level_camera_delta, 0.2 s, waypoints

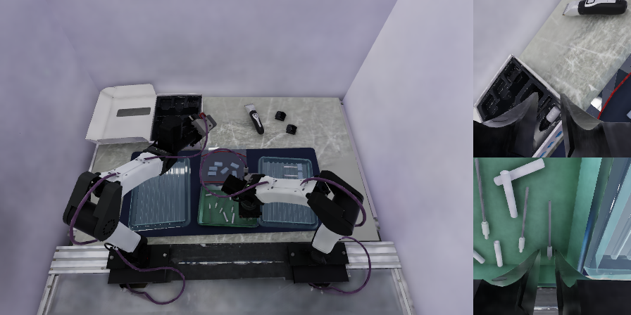R 67 944 318, 2 98 20, 100 -2 0, 17. L -114 769 599, 53 29 80, 62 51 -60, 26. Camera 965, 2 86 52, 100 -3 0

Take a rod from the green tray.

R502503499500501500497 L500500500500500500499
